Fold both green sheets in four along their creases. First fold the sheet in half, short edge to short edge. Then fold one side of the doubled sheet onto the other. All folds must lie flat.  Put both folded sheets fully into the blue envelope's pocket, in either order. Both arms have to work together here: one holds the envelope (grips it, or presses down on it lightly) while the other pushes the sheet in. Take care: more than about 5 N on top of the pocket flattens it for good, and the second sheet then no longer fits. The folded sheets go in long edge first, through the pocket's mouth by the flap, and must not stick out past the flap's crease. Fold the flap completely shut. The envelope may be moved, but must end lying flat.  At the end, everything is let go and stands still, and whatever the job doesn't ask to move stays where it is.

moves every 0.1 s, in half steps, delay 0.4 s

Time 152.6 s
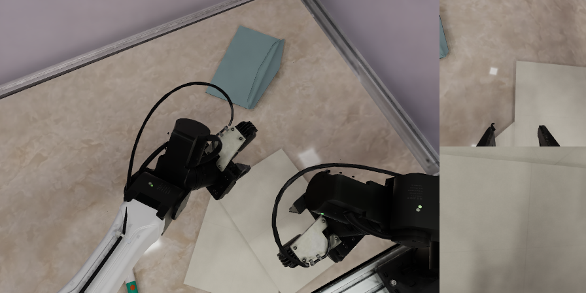C569 R543665276467594504442476578075 L515671309567564538558487420038

R547524472494504481500 L522482505
R540530478495504484500 L518486505
R536534482496502487500 L516490504
R533538483497502487500 L515492505505502498500
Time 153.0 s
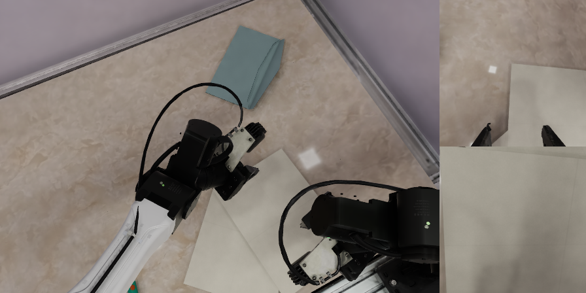C569 R548666269475597501440484579079 L518672309566566537559486420044

R530538484497500487500 L515496505505502498500
R526536484498500490500 L515498505507502499500
R521534486497500492500 L517494506508502497500
R517530488499500493500 L517486506508502497500
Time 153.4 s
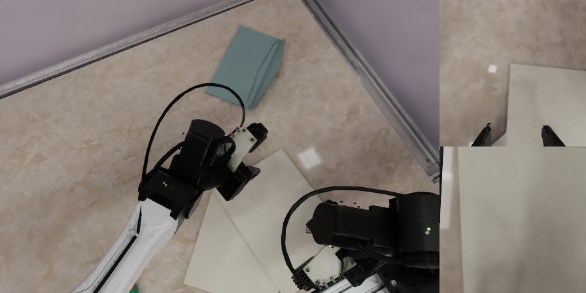C569 R551668267479598499441488580079 L518673309565566537559486420044

R514524489498500495500 L517484506508502497500
R513522491 L517482506508502497500
R515522492498500495500 L517482506508502497500
R515522492498500495500 L517482506508502497500
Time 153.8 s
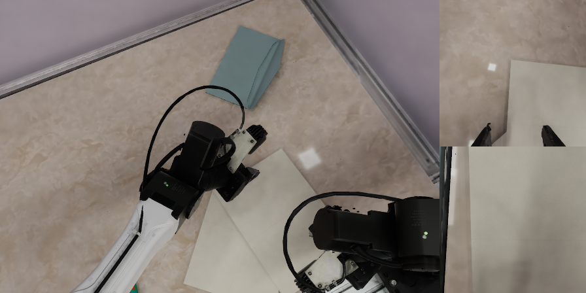C569 R553670265481598499441490580079 L518675309565567536559485421044

R515518492498500495500 L517482506509502496500
R507510495 L514482507508502497500
R502504496 L509484509508500497500
L503488508
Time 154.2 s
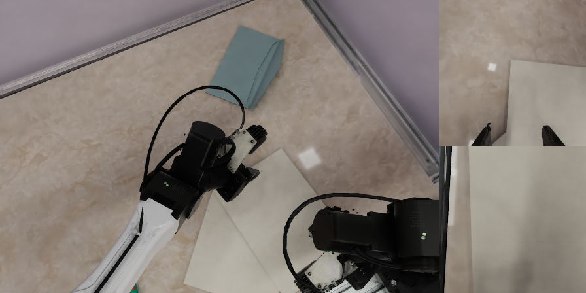C569 R553671265482598499441490580079 L519675308565567536559485421044

L499494506
hold
hold
hold
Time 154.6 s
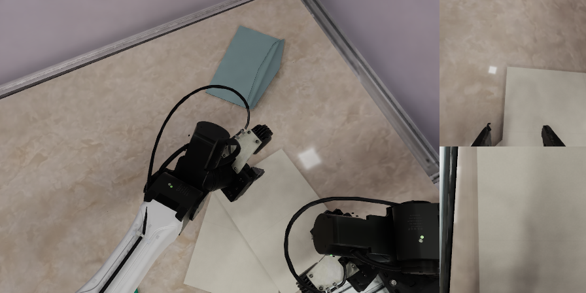C569 R554673264483599498441491580079 L521674309566565537558487420044

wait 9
R501512498 L498512499
R501522498 L500522500
R501532498 L500532500498502499500
R495534497499502502500 L502544501
R490532497 L501556498
R486530497501504507500 L503564495495504502500
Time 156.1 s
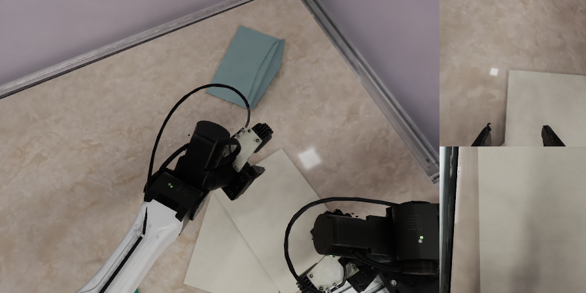C569 R555674264484599498441492580079 L521673310566564538558488420044

R485518499501504507500 L503556495495504502500
R484512501501504507500 L501544494
R483506503501502507500 L503534495
R487508503 L503526495
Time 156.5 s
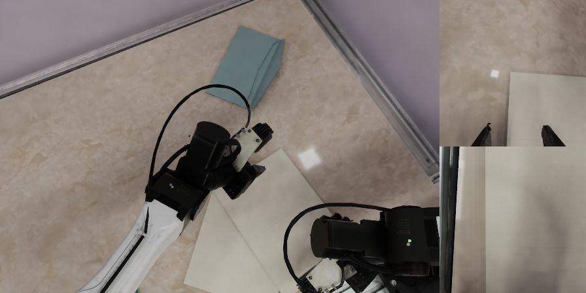C569 R557680264487599498440494580079 L521675310567564539558489419044

R492510503 L503528495
R492510503 L501534494
R492510503 L502540492
R492510503 L500544491
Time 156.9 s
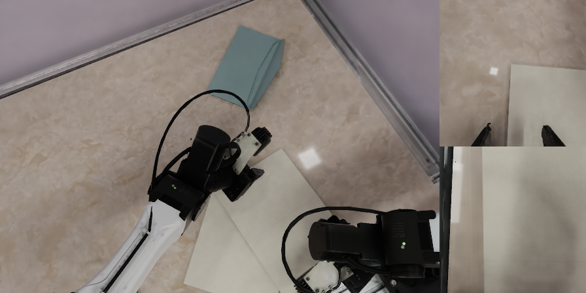C569 R556682263485599498441493580079 L521679310566564538558488420044

R492510503 L501546489495504502500
R492510503 L499544488495504502500
R492510503 L501542489
R492510503 L500538491
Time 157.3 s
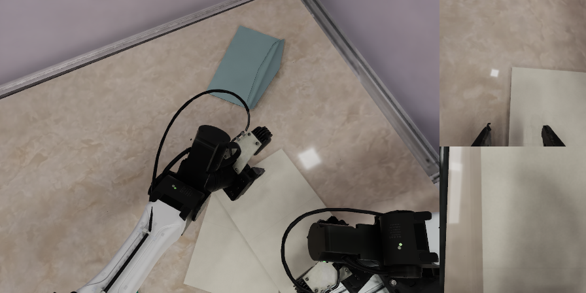C569 R556684263485599498441493580079 L522679311567564539558489419044

R492510503 L500534491
R492510503 L500532491
R492510503 L501528489
R492510503 L500528491
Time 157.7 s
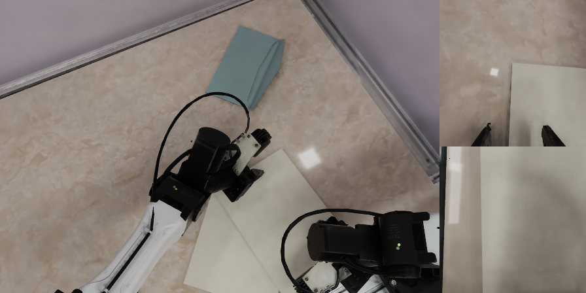C569 R556685263485599498441493580079 L522682311566564539558488420044

R492510503 L501528489
R492510503 L500526491
R492510503 L500520491
R492510503 L501508494
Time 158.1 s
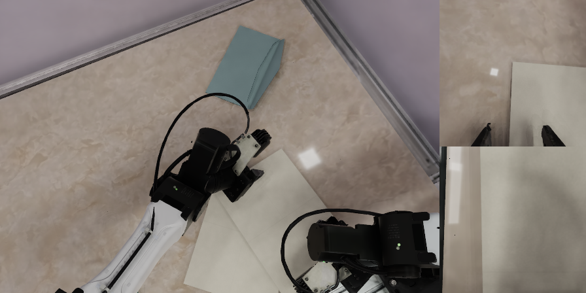C569 R556685263485599498441493580079 L522682311566564539558488420044

R492510503 L500504496
R492510503 L500504496
R492510503 L499504497
R492510503 L499504497
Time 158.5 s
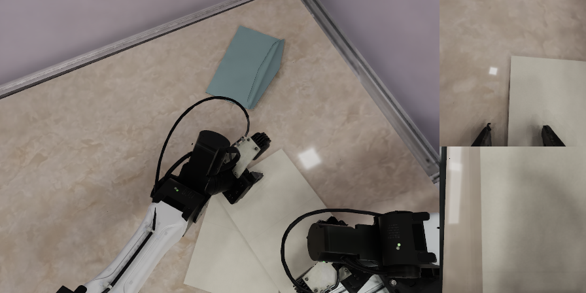C569 R556685263485599498441493580079 L522685310567565537557488419044

R492510503 L499504497
R492510503 L499504497
R492510503 L499504497
R492510503 L496504498
R492510503 L496504498
R492510503 L499504497
R492510503 L499504497
R492510503 L499504497
R492510503 L498504499
R492510503 L498504499
R492510503 L499504497
R492510503 L499504497
R486510511 L501508494
R482508518 L503512490
R477508524503502504500 L505516485
R469504529505502507500 L506520483
R464502536507500508500 L506524479
R461500543510500512500 L507530472496498504500
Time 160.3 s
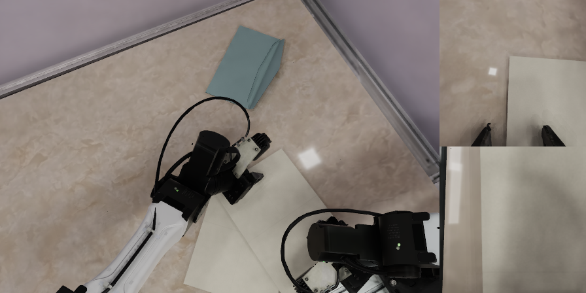C569 R556685263485599498441493580079 L522685310567564537557488419044

R457498550513500513500 L505530471493498505500
R455498554516500513500 L503528472492498507500
R459500555517500511500 L503528472489498508500
R458500557518500509500 L503528472489498508500
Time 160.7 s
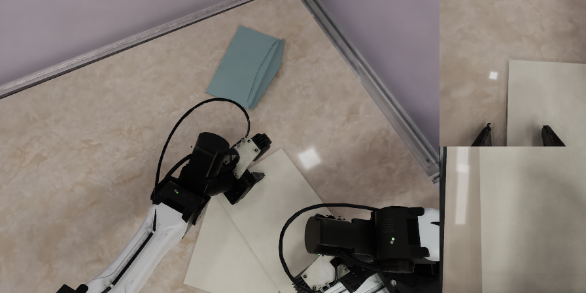C569 R556685263487599493441498581079 L523685310569561539556489418044

R460500558520502510500 L501528471487498507500
R458500562520502510500 L502528470487498507500
R459498560519504512500 L504528470486500506500
R467500557520502510500 L504526470486500506500
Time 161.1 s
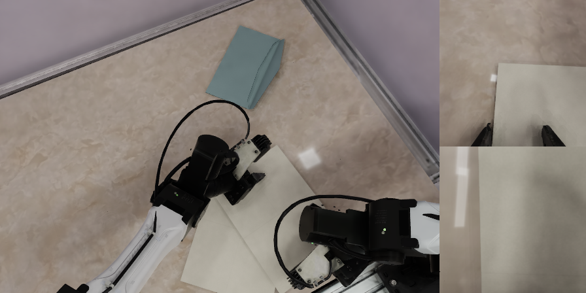C569 R553685266486599492440498580079 L523685311569560540556491418044

R468500555521502508500 L504526470486500506500
R466500559521502508500 L504526470486500506500
R469500556521502508500 L504526470486500506500
R474500552521502508500 L504526470486500506500
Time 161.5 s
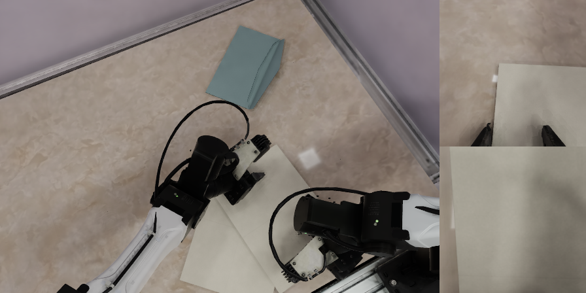C569 R551685268485599492441498580079 L523685311569559541557492418044

R475500550522502509500 L504526470486500506500
R475500550522502509500 L504526470486500506500
R475500550522502509500 L504526470486500506500
R475500550522502509500 L504526470486500506500
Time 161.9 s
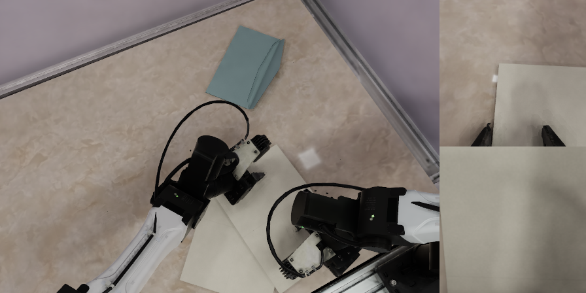C569 R550685270485598491440498580079 L523685311569559542557492418044

R475500550522502509500 L504526470486500506500
R475500550522502509500 L504526470486500506500
R475496550522502509500 L504526470486500506500
R474490552524502510500 L504526470486500506500
R473486554524502510500 L504526470486500506500
R473482554526502511500 L504526470486500506500
R471476553526502511500 L504526470486500506500
R470470554524502510500 L504526470485500508500
R470464554524502510500 L505526469486500506500
R470458554524504510500 L505526469486500506500
R465448552522504513500 L505524471486500506500
R459436551521504515500 L505526469486500506500
R457428550521504517500 L505526469486500506500
R454424551521504517500 L504524470486500506500
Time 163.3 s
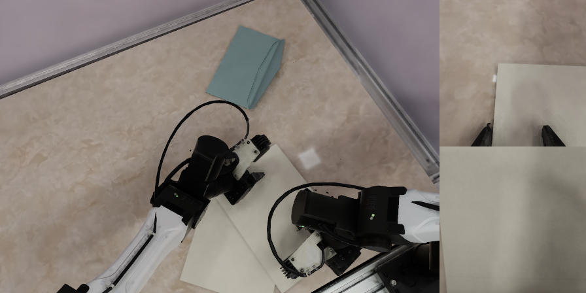C569 R551685270486599493440498580079 L523685311569559542557492418044

R452410556521504520500 L503524472486500506500
R449398562521504520500 L502522474486502506500
R447394570521504520500 L501520476486502506500
R445402573521502520500 L501518476486502506500
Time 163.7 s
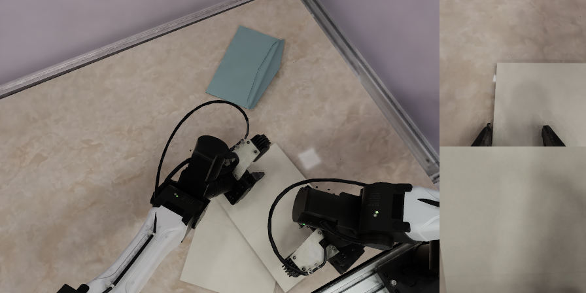C569 R551681271488599493440498580079 L522685311569559542557492418044

R449416571522502518500 L500518478484502505500
R450430569522502518500 L500516478484502505500
R452442565521502517500 L500516478485504504500
R457452563520502514500 L501516480487504504500
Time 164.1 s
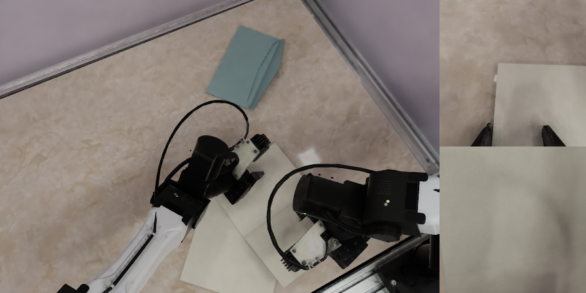C569 R549671274487599494440497580079 L522685311568560543558493419044

R460460558521502513500 L501514480487504503500
R462464557521502513500 L501514480487504503500
R460464556521502513500 L502514483487504503500
R462466557521502513500 L502514483487504503500
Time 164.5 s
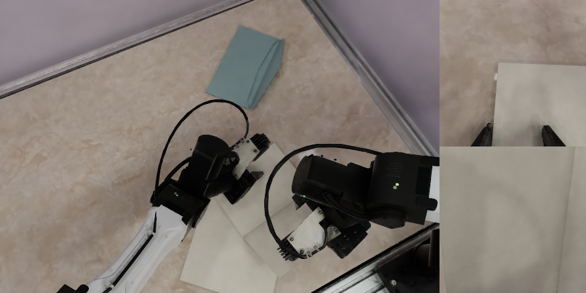C569 R546663277484599495441494580079 L522685311567561542558492419044

R464466554521502513500 L500512487487504503500
R468468551519502512500 L497512487488504501500
R469470549519502512500 L499512488488504501500
R469474547519504512500 L501514489491504500500
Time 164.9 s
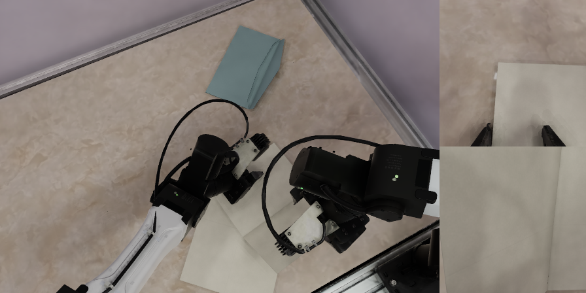C569 R544661279484599496440494580079 L522685311567561542558492419044

R474478543517504511500 L502512487491504500500
R475480541517504511500 L502514487491504500500
R475480541517504511500 L502512487491504500500
R475480541517504511500 L502514487491504500500
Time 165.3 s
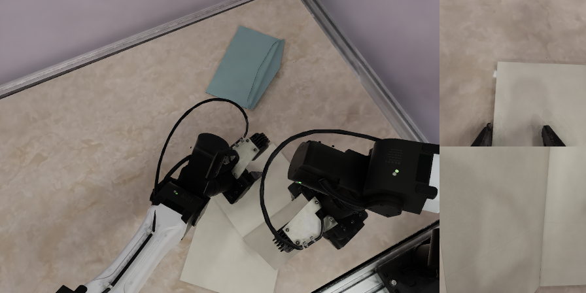C569 R543659280483599497440493580079 L521685311566563541558491419044

R476482539517502511500 L502512487491504500500
R480488535516502508500 L501514489491504500500
R484492528513502506500 L501514489491504500500
R484492528513502506500 L501512489493504501500
R484494528513502506500 L501512489494504499500
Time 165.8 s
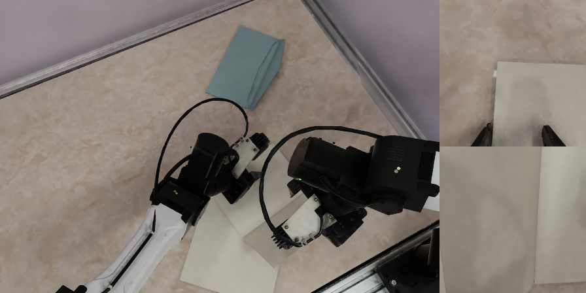C569 R542658282482598498441491580079 L521685311566563541559491419044

R485494526513502506500 L503512490
R485496526513502506500 L504510491
R485496526513502506500 L504510493
R485496526513502506500 L504510493
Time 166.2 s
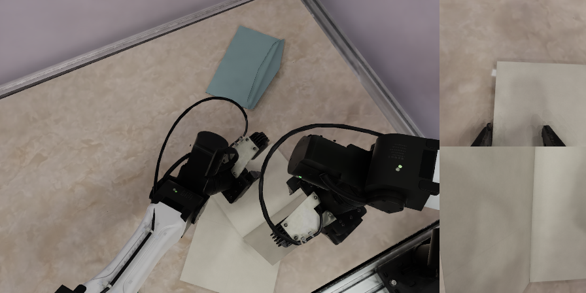C569 R542657282481598499441490580079 L521685311567563540558490419044

R485496526513502506500 L504510493
R485496526513502506500 L504510493
R494496513 L500510496
L498510499
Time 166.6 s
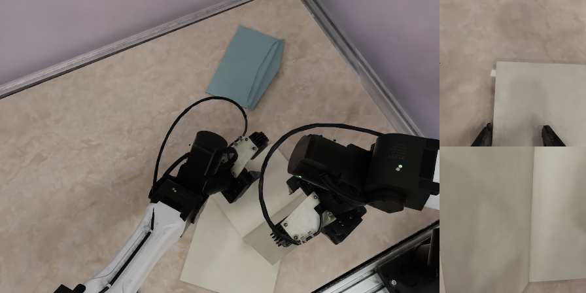C569 R542657282481598499441490580079 L521685311567563539557489419044

R506498492 L497512501
R507500490495498497500 L497512501
R507500490495498497500 L497510501
R517494475 L496510503
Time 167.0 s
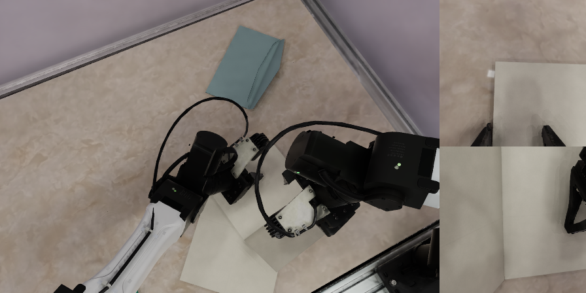C569 R539657287478597507443481580079 L522685310569562537556487418044

R527490460496500498500 L496508504
R533486447 L494506508498496504492
R540484438499500502500 L491506509498496504492
R546512440502502501500 L490504511499496502491
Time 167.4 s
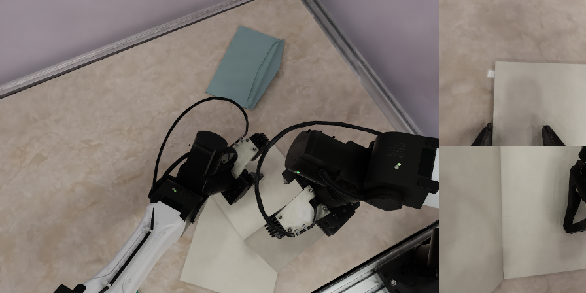C569 R539657287478597507442481579079 L522685310569562537556487418044

R551538447504506497500 L487504512
R548556455505508498500 L487502513499496502493
R536556460510508503500 L483500516499496502495
R518552473511508510500 L481500520497494501493
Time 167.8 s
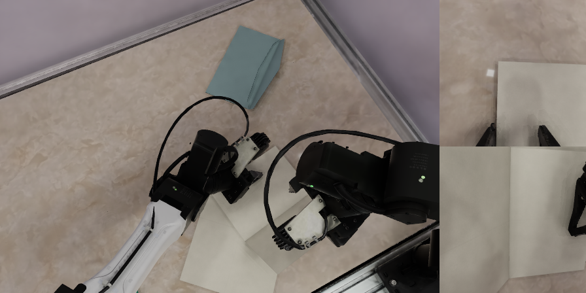C569 R541653281474596507441479578079 L522685310569563536555486418037

R508550484512508513500 L478498521499494502495
R501552494512508515500 L481498520499494502500
R498554495512508515500 L482498518502494501500
R481534520517504524500 L482498518504492502500
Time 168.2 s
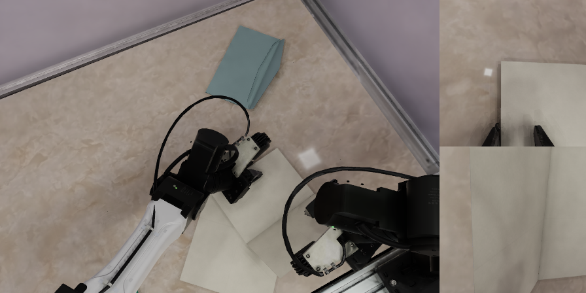C569 R549660273476597508439478577079 L522685310570563534554484417029

R462514548521504533500 L482498518504492502500
R453474562523500539486 L482498518504492502500
R452444563524496541486 L483498516504492502500
R461438547521492533491 L482498518504492502500
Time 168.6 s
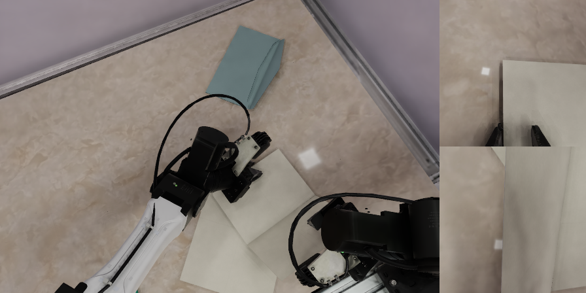C569 R551667271472595513441473576079 L523685309570564532553482417026

R460444549516488530484 L483498516504492502500
R454450555508486529484 L483498516504492502500
R443456570501484530490 L483498516504492502500
R430456572495480531500 L483498516504492502500
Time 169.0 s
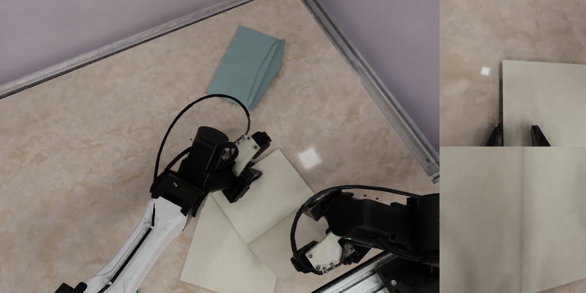C569 R547665278458588521447458574066 L523685309570564532553482417026

R434464547495478527500 L483498516504492502500
R433474540495474527500 L483498516504492502500
R434478538494472530500 L483498516504492502500
R428486558493478528500 L484498514504492502500
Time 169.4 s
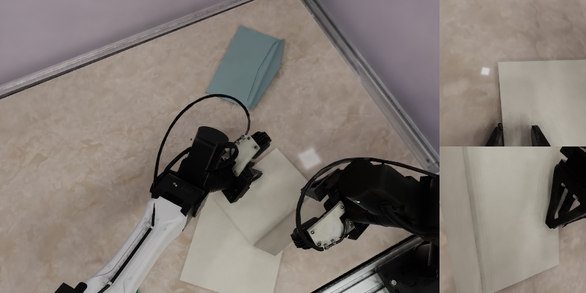C569 R544660289450583524451451572051 L523685309570564532553482417026

R425494570496482525500 L484498514504492502500
R431490548501484521500 L475472528504492502500
R444486530504486520500 L467446539504492502500
R461478514504490518500 L466442541504492502500
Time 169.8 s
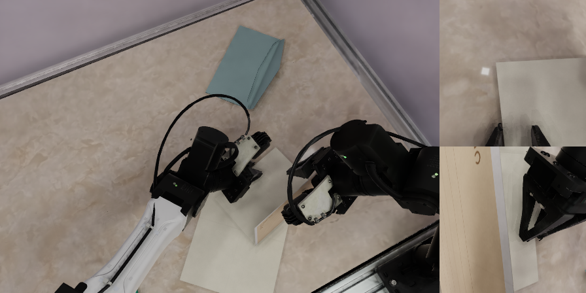C569 R538660297444581516450451572051 L523685309570564532553482417026

R469480513504492515500 L448426550508494502487
R470488516503494513500 L432410555514494498487
R472492515502496510500 L434402556518496496491
R471498517502496510500 L427396544523498494500
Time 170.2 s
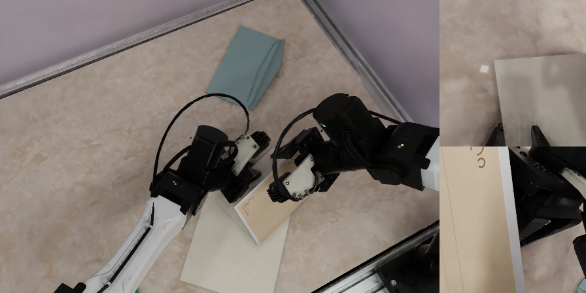C569 R531662305440579511449451571051 L521685309569566530554480418026

R472498520502496510500 L424388527528500494500
R470500523504496511500 L419382510530502493500
R473496518504498511500 L437382518532500494500
R470498519504496511500 L439380523538502492500
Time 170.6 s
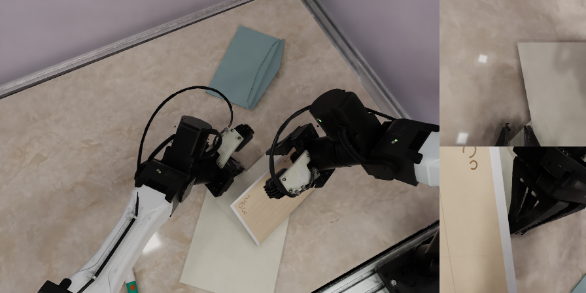C569 R529663307439578511449450570051 L512685311566570527557476422013

R470502520504496511500 L443376525541502489500
R467512526502496510500 L434372511541504489500
R471506521502498510500 L449370526544504489500
R470514523504498511500 L444368530547504488500
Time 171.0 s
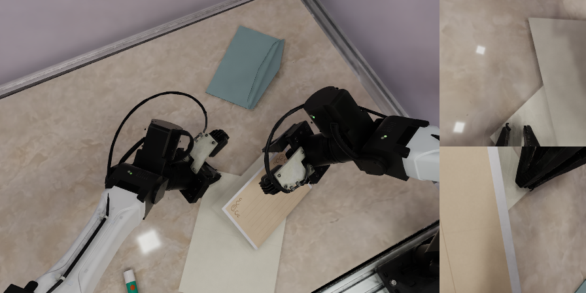C569 R528665309439578511448450570051 L500685306565573523559472424012

R468518524503498513500 L445370528549504487500
R467526526503496513500 L444378517547504488500
R471538521502496510500 L443376520547504490500
R474536516504496511500 L452376529550504489500
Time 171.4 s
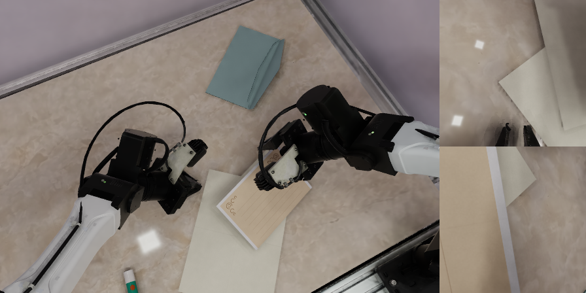C569 R526670312439579510448451570051 L489684300564574522559470425012

R477530511505496512500 L461382532549506491500
R482518504504498511500 L470388532547506490500
R490510497502498510500 L477392537547506492500
R496506491501498507500 L478396538547506492500
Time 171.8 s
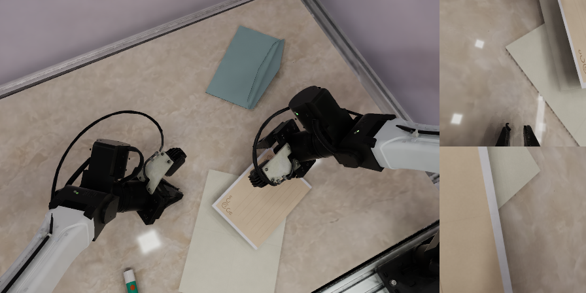C569 R524676315439579510448451570051 L480682295565573522559470425012

R499508488499498506500 L482396540546504494500
R502510487 L484396541544504493500
R502510487 L485396544544504493500
R503510486 L485396544544504493500
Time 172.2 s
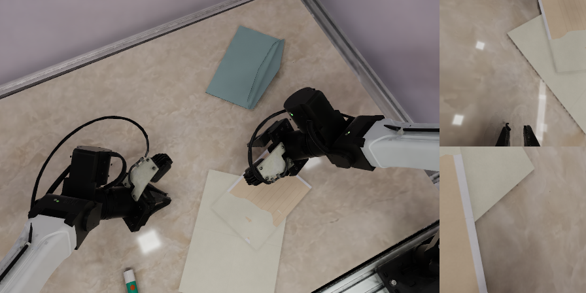C569 R522678317437577512449447568051 L475681292566572523558470425012

R503510486 L487400543543502495500
R501508489 L491402545543502495500
R498504495 L496402547543502495500
R497502496 L499402551543504495500
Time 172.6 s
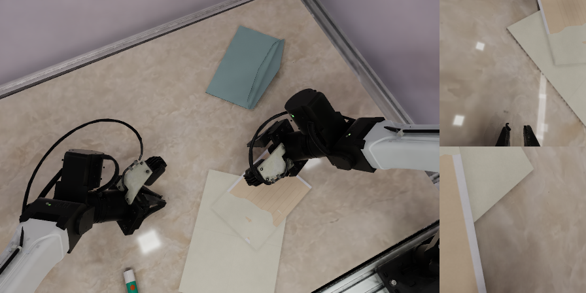C569 R522679317436576512450446568051 L472680290567571523558470424012

R497502496 L498402553543502495500
R500504496 L498402553543502495500
R500504496 L499406551541502494500
R500504496 L501420543534502495500
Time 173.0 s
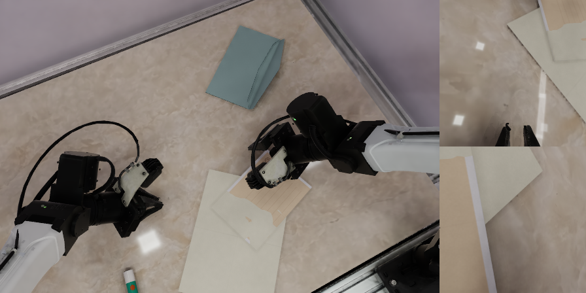C569 R522680316435575512450446568051 L471680289567571523558470424012

R500504496 L502446532524502496500
L504476520514500498500
L503494513506500501500
L501500507
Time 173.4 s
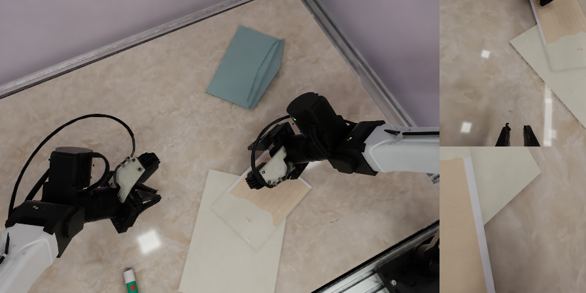C569 R522680316435575512450446568051 L471673293568567530557477421012

L501502503
L501504503
L501502503
L501504503
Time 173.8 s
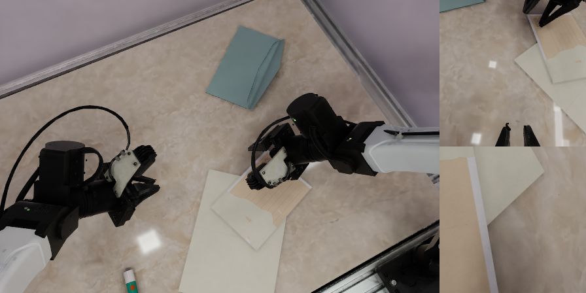C569 R522680316435575511450446568051 L471668296569564535556484419012

L500506500
L499510497
L499510497
L499510497
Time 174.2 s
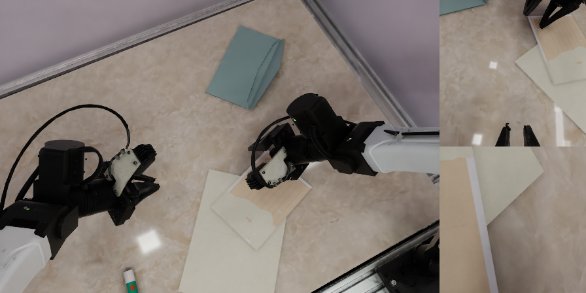C569 R522680316435575511450447568051 L471667296569563535556484419012

L499510497
L499510497
L499510497
L500510496
L500508496
L500508496
L499508497
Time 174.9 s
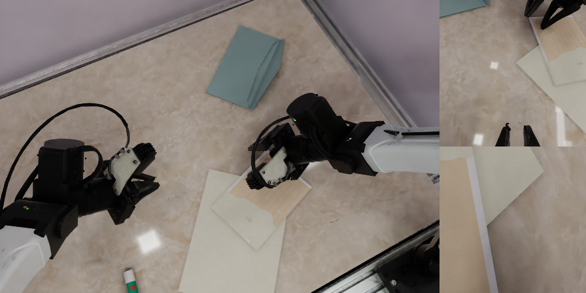C569 R522680316435575511450447568051 L471667297569563536556485419012

R500476500 L507508490491488500500
R500454500 L514508485487478500500
R502432501 L518506478484466501500
R499410502 L525500472484462501500
R497416519493512505500 L527480478488458501500
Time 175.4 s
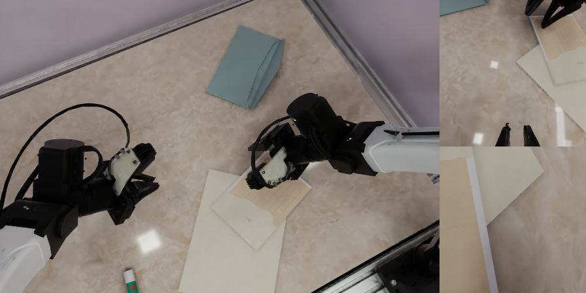C569 R522680316435575511450447568051 L470667296568564536557485419012

R503438526483524507500 L524460492494456499500
R512466530472534506500 L521458495496454500507
R520480537465542507500 L517466493494452499507
R515476541466544510500 L515476488491452500508
